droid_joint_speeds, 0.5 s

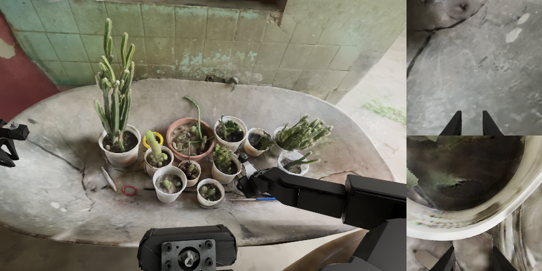R joints -57 57 92 -113 -76 -30 40, 387 -225 26, 36 24 -90, 46 -88 -5, 30. L joints 116 -71 -119 82 83 -79 -64, 368 416 251, 1 -18 -98, -100 -2 0, 17. Camera 46 8 720, 64 -12 -76, -9 -99 8

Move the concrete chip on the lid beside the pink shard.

[-0.15, -0.28, 0.12, 0.16, 0.22, -1.36, 0.39, 1.00, 0.00, 0.00, 0.00, 0.00, 0.00, 0.00, 0.00, 0.82]
